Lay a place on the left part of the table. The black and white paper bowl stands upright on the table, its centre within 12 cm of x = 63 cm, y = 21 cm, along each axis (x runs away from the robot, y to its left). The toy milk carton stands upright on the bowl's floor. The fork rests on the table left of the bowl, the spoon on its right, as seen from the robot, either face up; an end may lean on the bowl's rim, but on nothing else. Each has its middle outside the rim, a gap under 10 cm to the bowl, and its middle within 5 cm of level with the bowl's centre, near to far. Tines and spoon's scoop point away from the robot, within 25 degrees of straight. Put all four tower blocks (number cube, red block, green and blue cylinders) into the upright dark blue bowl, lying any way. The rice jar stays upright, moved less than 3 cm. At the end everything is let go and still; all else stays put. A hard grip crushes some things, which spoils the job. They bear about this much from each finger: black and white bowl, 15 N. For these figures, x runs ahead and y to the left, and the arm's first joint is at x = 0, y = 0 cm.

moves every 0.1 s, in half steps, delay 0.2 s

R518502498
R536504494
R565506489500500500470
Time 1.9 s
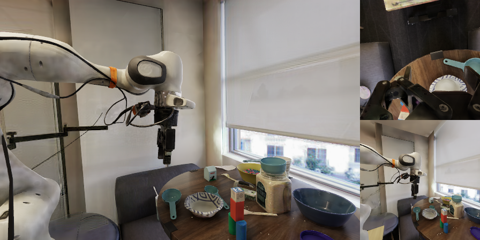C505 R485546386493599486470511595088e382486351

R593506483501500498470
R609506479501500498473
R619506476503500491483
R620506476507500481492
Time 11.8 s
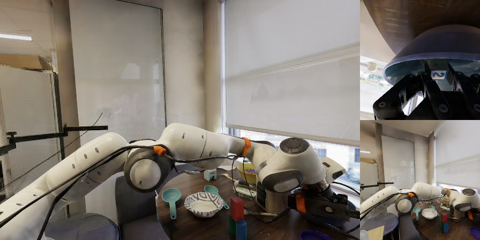C505 R630595401558575533434519573031e476538370

R500490487
R500494489
R499498496
hold
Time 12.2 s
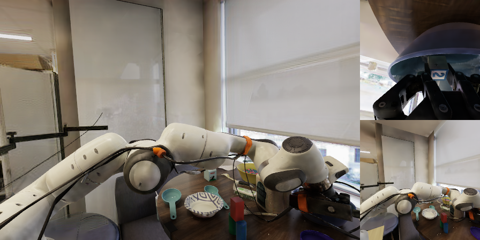C505 R630594399557574534434517574031e476538369

R499502504
R499504504
hold
hold
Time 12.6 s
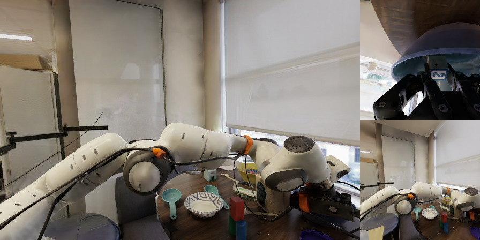C505 R630594400557575534434517573031e476538368

hold
hold
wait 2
R500498500500502500514
R500498500500502500509
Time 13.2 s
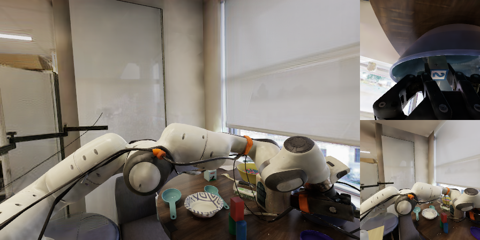C505 R630594400557575534434517573031e476538368

R501498498500502500509
hold
hold
hold
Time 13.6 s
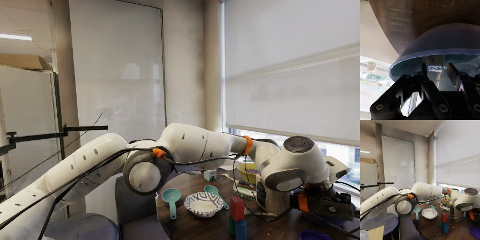C505 R630594400557575534434517573040e476538368

hold
hold
hold
hold
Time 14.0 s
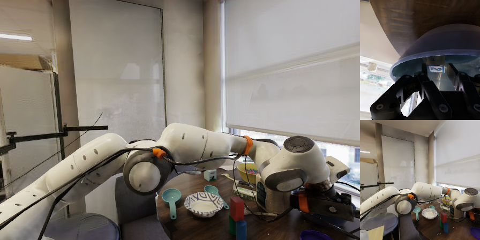C505 R630594400557575534434517573040e476538368

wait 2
R493482495
R488466492
R475442487
R464424483
